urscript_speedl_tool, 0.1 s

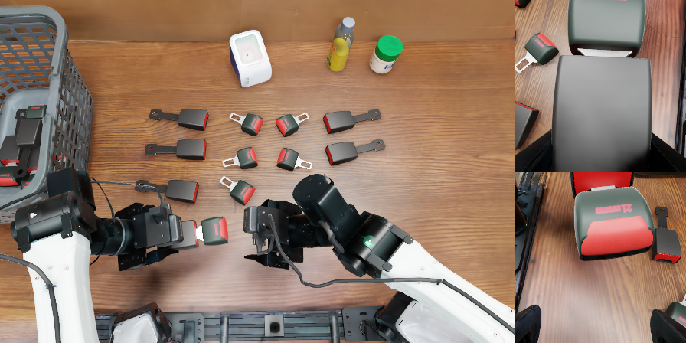R 0 697 130, -79 62 4, 2 -3 100, 68. L -152 687 126, 61 78 13, 19 2 -98, 49. Camera 888, 1 94 35, 100 -1 0

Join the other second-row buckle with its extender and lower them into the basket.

speedl(in_tool([-0.022, 0.122, 0.055, -0.43, 0.24, 0.20]), a=5) # right
rq_move(78) # right
speedl(in_tool([-0.022, -0.114, -0.097, 0.43, -0.10, -0.36]), a=5) # left
rq_move(178) # left
